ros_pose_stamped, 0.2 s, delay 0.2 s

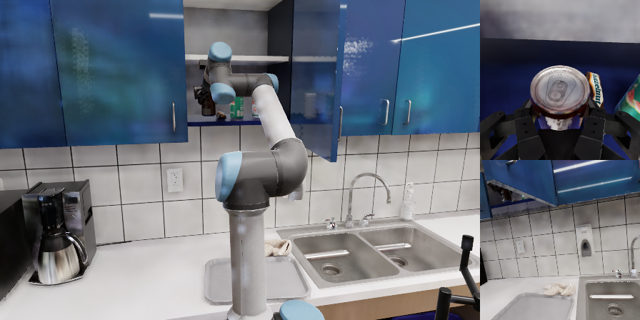R 652 156 723, 81 5 -58, 7 -100 0, 54. Camera -686 313 784, 95 -20 -22, -21 -98 0
pose: {position: {x: 0.6522, y: 0.1564, z: 0.7232}, orientation: {x: -0.887, y: -0.031, z: -0.460, w: 0.015}}
gripper: {position: 0.0539}

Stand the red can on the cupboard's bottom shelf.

pose: {position: {x: 0.6717, y: 0.1585, z: 0.7168}, orientation: {x: -0.888, y: -0.024, z: -0.458, w: 0.011}}
gripper: {position: 0.0139}
